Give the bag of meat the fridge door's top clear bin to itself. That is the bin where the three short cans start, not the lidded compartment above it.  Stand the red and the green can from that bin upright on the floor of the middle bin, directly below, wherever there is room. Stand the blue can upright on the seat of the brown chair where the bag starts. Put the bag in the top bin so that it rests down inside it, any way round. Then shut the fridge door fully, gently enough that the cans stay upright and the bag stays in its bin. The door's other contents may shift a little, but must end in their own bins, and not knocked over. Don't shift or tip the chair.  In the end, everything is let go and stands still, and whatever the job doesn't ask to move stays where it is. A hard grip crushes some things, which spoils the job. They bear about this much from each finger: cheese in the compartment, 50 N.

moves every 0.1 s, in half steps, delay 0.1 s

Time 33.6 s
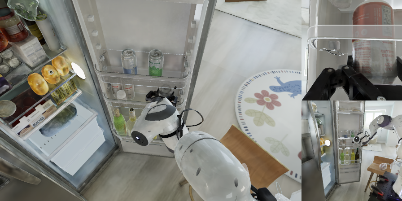C552 R517681403532538587406504533067e534606252

R475534513474494517490
R471528509483494514490
R471518507490494514490
R473506507496496512490
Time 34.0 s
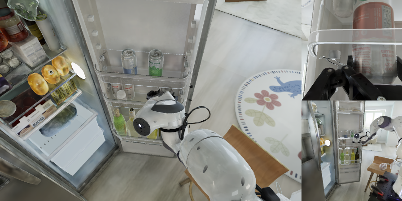C552 R517685404531547583406505532067e536608253

R472506503496496512490
R473506501496496512490
R473506501495496510490
R477506499497496509490
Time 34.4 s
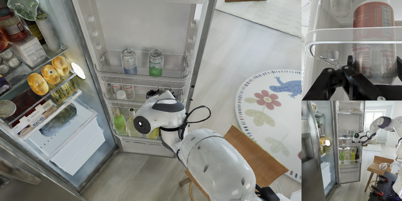C552 R516685404529549582405503532067e536608254

R484506501499496504490
R492504501
R496504499
R499504498
